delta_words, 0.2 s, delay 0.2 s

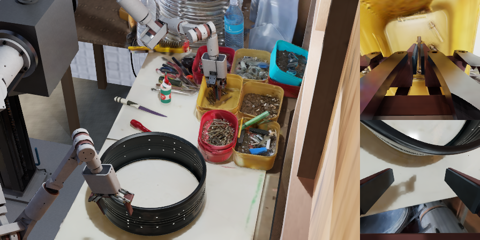R -186 1415 1100, 26 97 -6, 93 -26 -24, 78. L 145 1468 1702, 12 99 2, -93 11 34, 5. Camera 1559, 0 68 73, 100 0 0

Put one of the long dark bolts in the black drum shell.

R right 0 tipaway 0 L left 25 up 65 near 43 tipnear 1 cw 3 tipleft 1 close 3
